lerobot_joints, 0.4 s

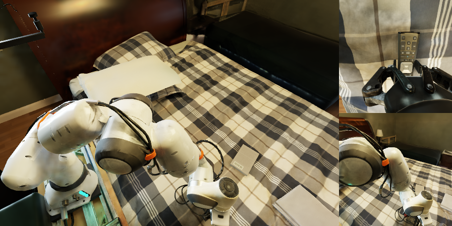R joints -37 52 -4 -105 5 158 43, 458 -406 54, -1 -1 -100, 100 4 -1, 55. Camera 185 -454 997, 36 56 -75, 84 -55 0
{"j1.pos": -36.6, "j2.pos": 52.3, "j3.pos": -4.2, "j4.pos": -105.3, "j5.pos": 5.2, "j6.pos": 158.0, "j7.pos": 43.0, "grip.pos": 63}

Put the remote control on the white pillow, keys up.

{"j1.pos": -36.5, "j2.pos": 53.0, "j3.pos": -4.3, "j4.pos": -103.5, "j5.pos": 5.5, "j6.pos": 156.6, "j7.pos": 43.9, "grip.pos": 12}
